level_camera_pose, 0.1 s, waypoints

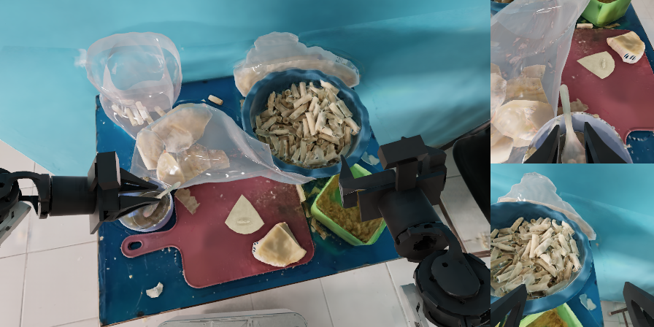R 209 401 189, -6 38 92, 94 -30 18, 89. L -145 482 146, 81 56 19, 23 -1 -97, 22. Camera 569, 3 92 39, 100 -3 0
R552600297494538592594470518089 L464620287581556519523499403022

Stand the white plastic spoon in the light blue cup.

L451608284580557519523500403023
